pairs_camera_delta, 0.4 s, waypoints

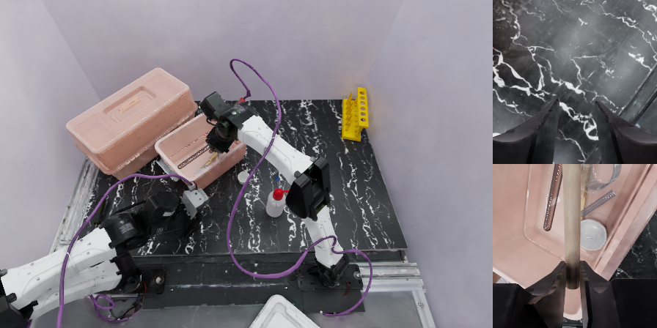R -103 -59 885, -19 6 98, 79 60 12, 14. L -157 177 828, 58 -2 82, 61 67 -42, 38. Camera 897, 2 -54 -84

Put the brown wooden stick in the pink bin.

R: position x=-49 y=+8 z=+32 rotation rx=+3.0 ry=+3.4 rz=+7.4 grip=-14 | L: position x=+0 y=+0 z=+0 rotation rx=+0.0 ry=+0.0 rz=+0.0 grip=-1
